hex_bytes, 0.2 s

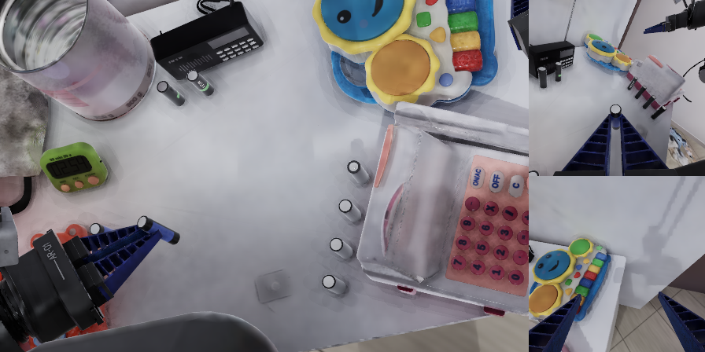R 67 684 359, -33 59 74, 91 0 41, 103. L -353 740 153, 79 26 56, 62 -40 -68, 13. Camera 835, -29 92 25, 95 30 0

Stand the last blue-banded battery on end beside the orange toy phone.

8008008008008008000007C67EC7987D27C68C1FFF
